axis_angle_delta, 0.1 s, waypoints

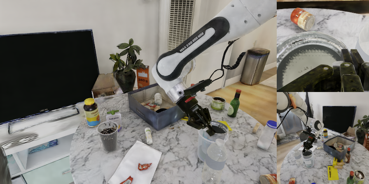R 425 89 171, -82 2 -57, 3 100 0, 6. Camera 267 612 584, 65 -61 -44, -69 -72 -2

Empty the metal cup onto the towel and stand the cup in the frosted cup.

position: 0.5 -0.3 -1.6; rotation: 0.23 0.07 0.97 1.7; gripper: 0.0
